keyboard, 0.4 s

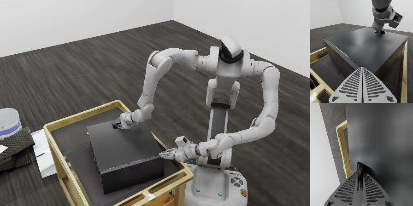R -249 1151 1430, -54 64 54, 25 74 -63, 11. L 38 1150 1143, -79 50 35, 40 0 92, 0. Base. Head -53 44. Camera 1347, 0 56 83, 100 0 0

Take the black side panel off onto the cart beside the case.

R> a1 r25 w3 i4 j2 x11
